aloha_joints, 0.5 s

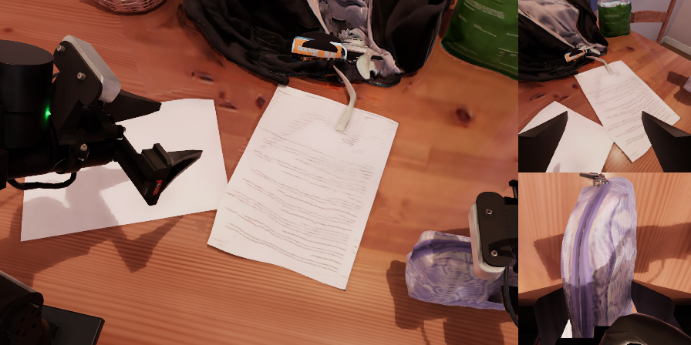R joints 18 75 46 -59 -8 -79, 181 -221 78, -3 15 -99, -100 -10 1, 51. L joints -13 43 32 -24 24 9, 235 176 179, 61 -58 -54, -65 -75 7, 88. Camera -47 12 625, 49 11 -87, 21 -98 0
[-0.232, 0.756, 0.553, -0.422, 0.418, 0.155, 1.00, 0.311, 1.303, 0.800, -1.029, -0.133, -1.387, 0.58]

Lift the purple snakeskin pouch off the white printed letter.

[-0.232, 0.756, 0.553, -0.422, 0.418, 0.155, 1.00, 0.306, 1.316, 0.726, -0.931, -0.146, -1.402, 0.53]
